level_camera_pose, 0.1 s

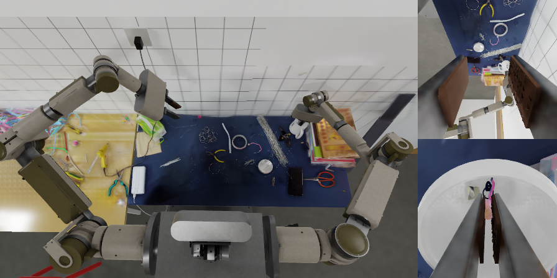R 512 1177 556, 0 100 1, 96 0 -27, 5. L -129 736 400, 53 85 -1, 2 0 100, 36. Camera 1260, -1 93 37, 100 1 0
R628794389500600501596500473005 L468684350553585499502500600036

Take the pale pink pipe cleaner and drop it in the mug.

R628795389500600501596500473001
